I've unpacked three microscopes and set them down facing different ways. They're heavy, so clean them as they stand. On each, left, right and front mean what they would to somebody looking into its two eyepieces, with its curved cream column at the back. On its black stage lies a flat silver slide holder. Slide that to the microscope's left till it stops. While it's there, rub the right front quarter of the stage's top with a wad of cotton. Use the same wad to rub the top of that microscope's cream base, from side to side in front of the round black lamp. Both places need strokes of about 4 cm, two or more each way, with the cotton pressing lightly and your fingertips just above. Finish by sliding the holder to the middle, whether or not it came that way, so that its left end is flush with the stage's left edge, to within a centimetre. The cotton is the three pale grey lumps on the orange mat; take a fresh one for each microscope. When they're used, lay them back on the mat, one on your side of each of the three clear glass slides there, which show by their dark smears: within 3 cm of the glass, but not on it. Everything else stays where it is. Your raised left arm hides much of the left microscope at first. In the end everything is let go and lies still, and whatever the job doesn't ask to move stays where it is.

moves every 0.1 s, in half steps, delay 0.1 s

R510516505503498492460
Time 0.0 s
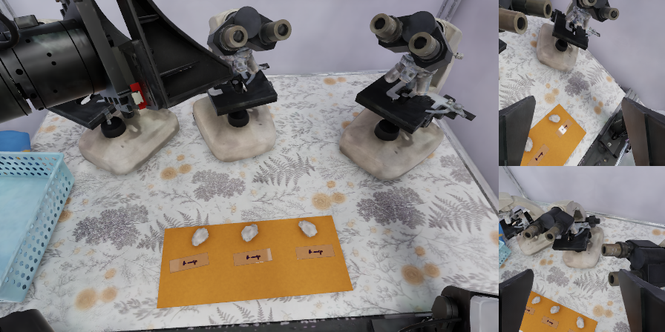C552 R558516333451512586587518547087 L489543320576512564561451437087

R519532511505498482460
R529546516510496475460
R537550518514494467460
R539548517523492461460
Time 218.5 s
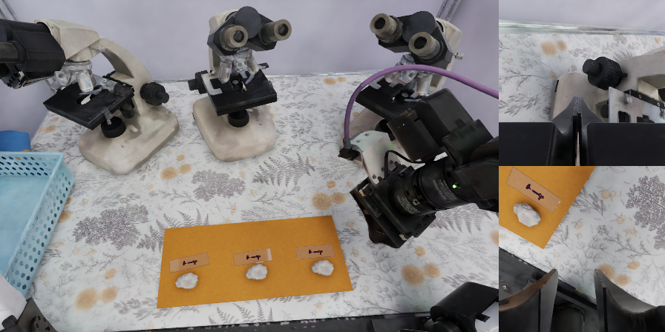C552 R555612307477591534576495565039 L387598402551528581577443472000

L520510501500510496500
L518510503500508496500
L518510503502508496500
L516510503502508496500
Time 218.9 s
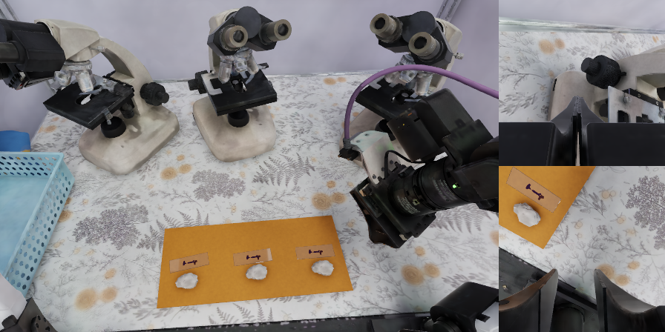C552 R555612307477591534576495565039 L388598402553528580576441471000

L510508503502506498500
L502504502
hold
L496496502
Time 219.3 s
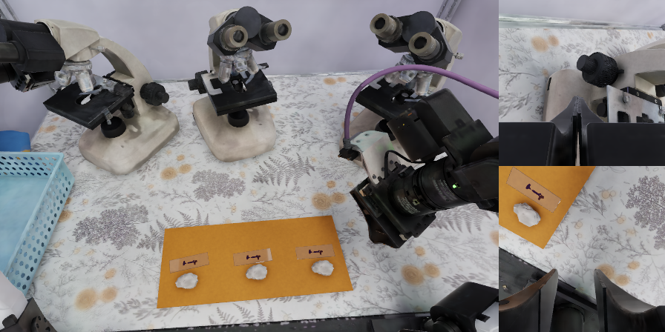C552 R555612307477591534576495565039 L390600402555527579574440469000

L496494502
L496496500
hold
hold
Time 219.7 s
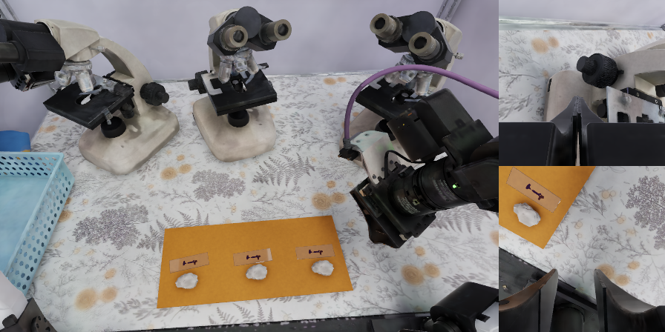C552 R555612307477591534576495565039 L390599403556527579574441468000

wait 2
L510496493
L523496487
L531496482500502500500
L539490478
L541474479504504502500
L541464479506504504500
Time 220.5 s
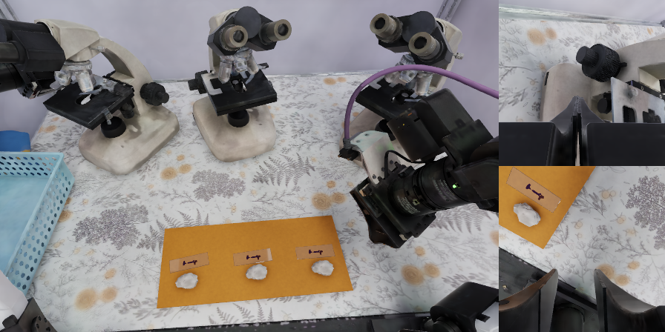C552 R555612307477591534576495565039 L393604400557528577573439469000

L539464478506506504500
L543464479506508502500
L543464483506508502500
L545464483506508502500
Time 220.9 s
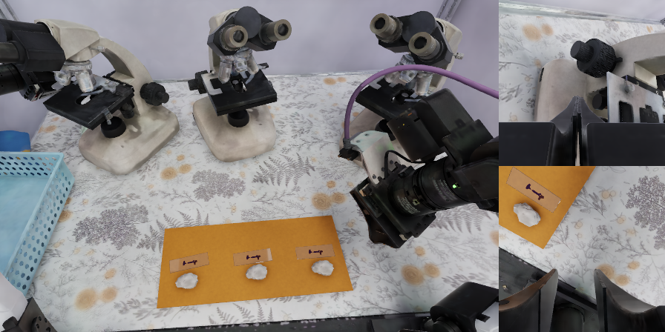C552 R555612307477591534576495565039 L395604399557528577573439469000

L545462481506508502500
L547462481506510502500
L547462481506510502500
L547462483506510502500
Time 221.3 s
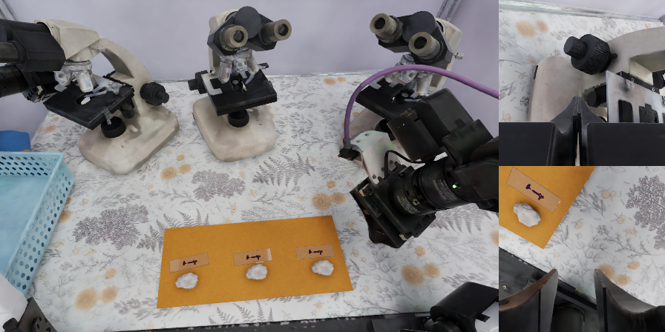C552 R555612307477591534576495565039 L397604397557529577573439469000

L547462483506510502500
L543462485506508502500
L537462486508508503500
L535462488508508503500
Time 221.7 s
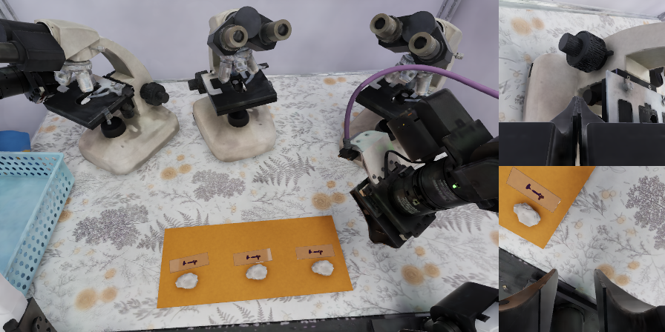C552 R555612307477591534576495565039 L399604396558529576572438468000

L533462490508508503500
L533462490508508503500
L529462492508506503500
L522464495508506503500
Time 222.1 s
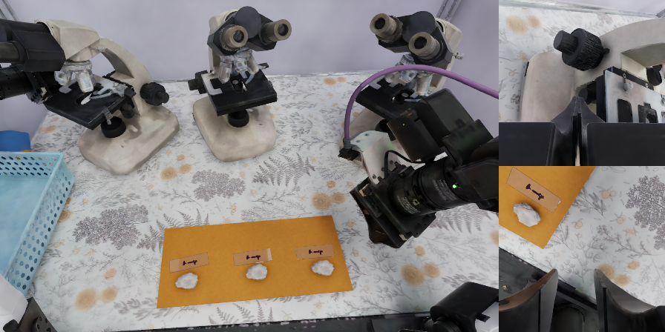C552 R555612307477591534576495565039 L400603396558529576573439468000

L520472497504506500500
L516488499500506498500
L506512496494504494500
L504524496491504491500
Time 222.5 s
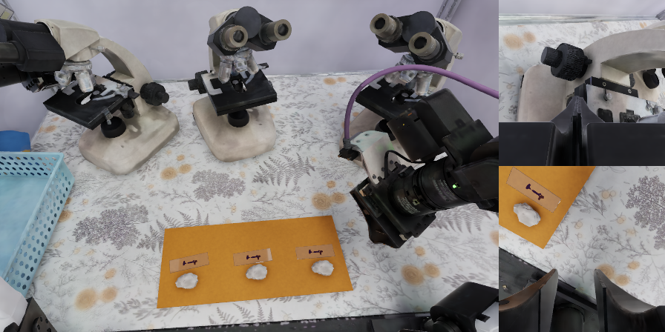C552 R555612307477591534576495565039 L402596396558526577575445463000

L504524496491504491500
L504524496491504491500
L504524496491504491500
L504522496491504491500
L504522496492504494500
L502522494492502494500
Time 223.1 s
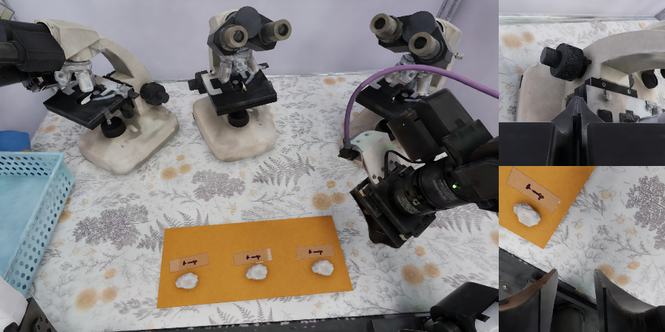C552 R555612307477591534576495565039 L402596396559526577574444463000

L502522494492502495500
L502520494492500495500
L502520494494500498500
L503518492494500498500
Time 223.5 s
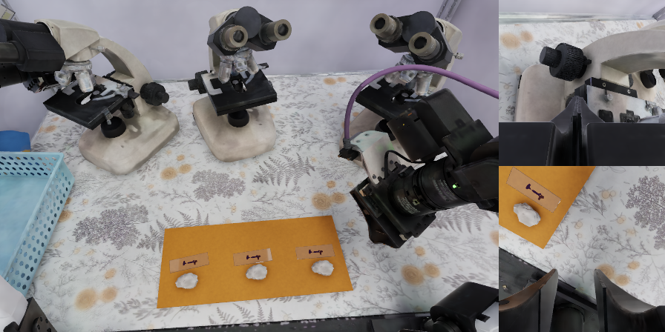C552 R555612307477591534576495565039 L402596396559526576573443463000

L502516494
L502516494
L500506496
L496496496
L488492499
L480486503
L468482506
L459480507
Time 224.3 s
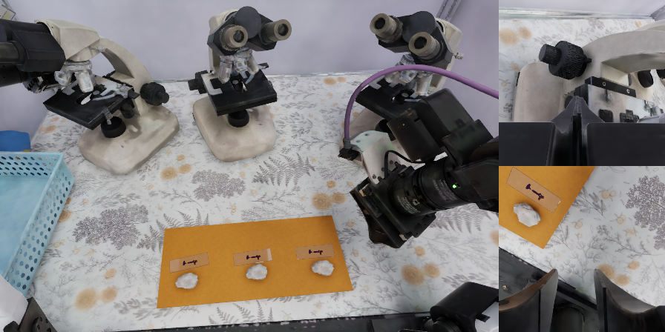C552 R555612307477591534576495565039 L402597396561527574571439464000

L451478509504498504500
L453476509507496508500
L447476513511492513500
L443474514515490515500
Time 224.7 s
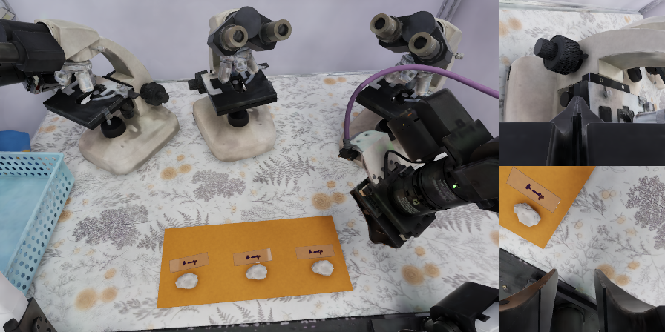C552 R555612307477591534576495565039 L402597395566527570565433465000

L439472518517488517500
L433470520517488519500
L430470522519486521500
L430470524519486521500
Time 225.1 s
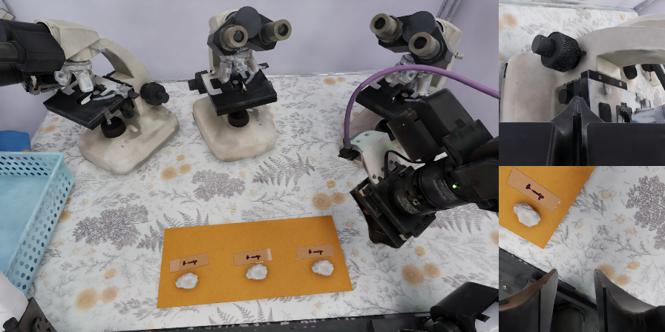C552 R555612307477591534576495565039 L402597395568527568563431464000

L432472524521484523500
L432472524520482525500
L432474526520480527500
L434472526520480527500
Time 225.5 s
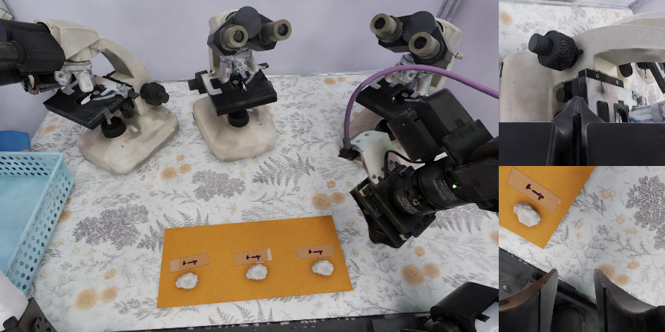C552 R555612307477591534576495565039 L401597395570526567561429463000

L434472526520480527500
L434472528522480527500
L438476526520480525500
L448486523515482521500
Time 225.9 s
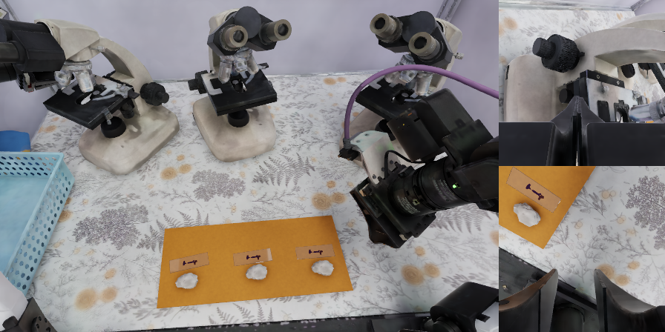C552 R555612307477591534576495565039 L397595395568525569564434461000

L467492520509484517500
L483494517505488512500
L493494512503492508500
L500494506502496504500
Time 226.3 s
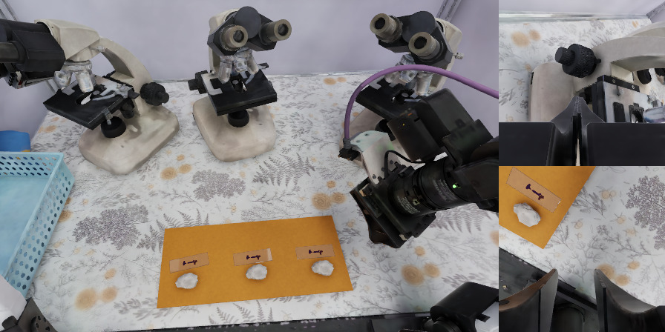C552 R555612307477591534576495565039 L392595398561526574571440463000

L502494500
L504494498
L504494496
L504494496
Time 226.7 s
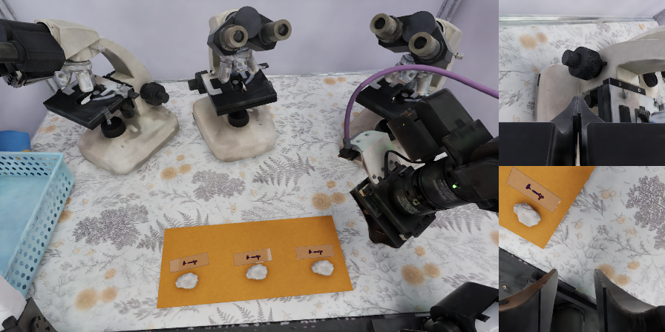C552 R555612307477591534576495565039 L392595399560527575572441464000

L504494496
L504494496
L504494496
L504494496
L504494496
L504496496
L502498496
L502502496
L502504496
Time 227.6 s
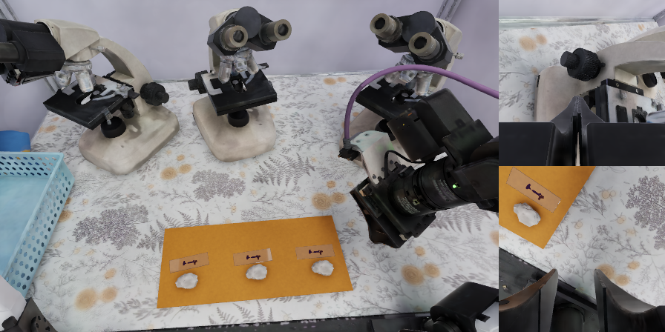C552 R555612307477591534576495565039 L392593398560527576573442463000

L502504498
L502504498
R500500500500500500540 L488502499501490508540
R500500500500500500540 L474500500505480520540
R500500500498500500538 L456496497508468531540
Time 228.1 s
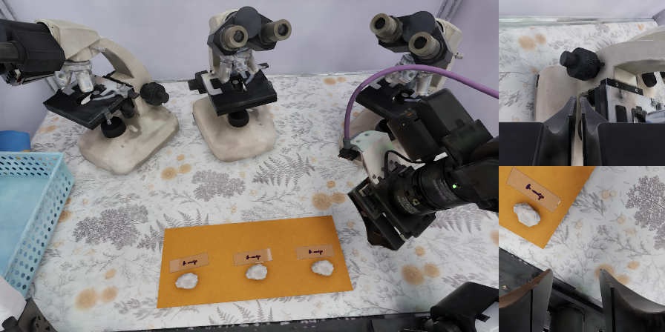C552 R555612307477591534576495565077 L392594397559528576573441465037

R500500500500500500510 L442486500514462539540
R500500500500500500507 L429484489517458545540
L419488479517456547534
L414500458511456545511
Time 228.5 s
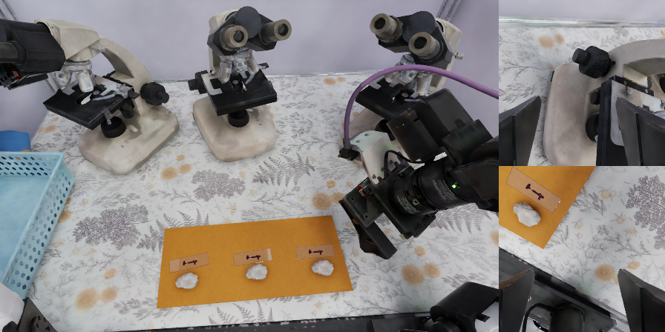C552 R555612307477591533576495565087 L388592394543532584585454475081

L411506444505458544505
L421508447504464538500
L436514440498470536500
L446520434494474532500
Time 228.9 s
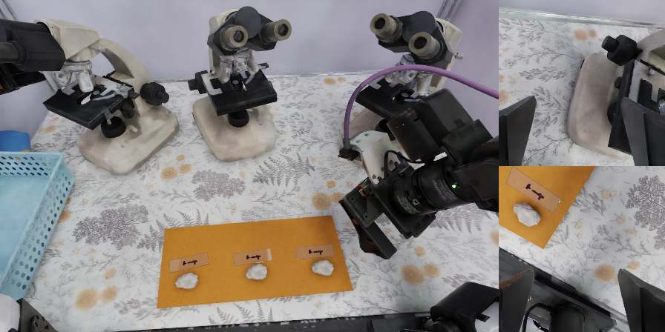C552 R555612307477591533576495565087 L379592383524537590594467489086

L453528423490478529500
L460524443492482524500
L466530438489486521500
L472538432485488519500
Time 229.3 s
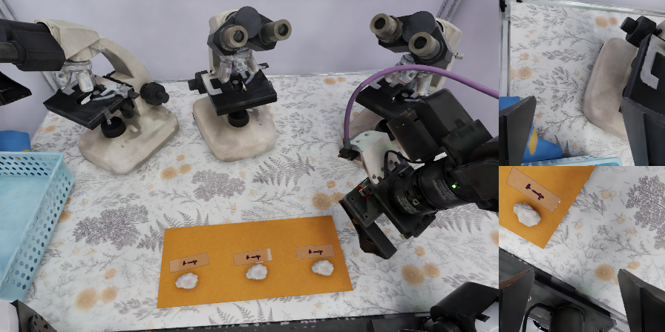C552 R555612307477591533576495565087 L375592373513540591597477496086

L479548415479488519500
L478538432483490517500
L482534431483492517500
L489538427481494519500
